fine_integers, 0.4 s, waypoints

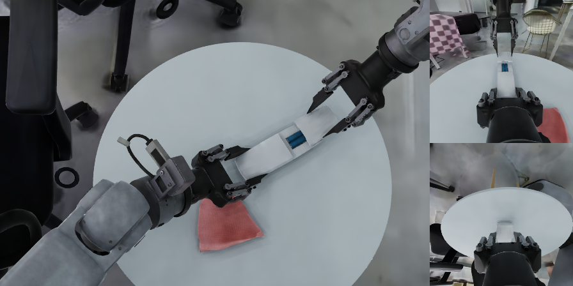R 429 -237 49, -21 58 -79, -94 -35 0, 48. L 388 -122 12, 28 -77 -57, -94 -34 0, 49. Camera 107 -2 1051, 30 -5 -95, -18 -98 0
42918,-23685,4874,-21863,15211,7492,4782,38807,-12197,1233,19632,-13707,10216,4936

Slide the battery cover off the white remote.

45646,-21180,4721,-19594,17350,6741,4074,38807,-12197,1233,19625,-13706,10225,7212
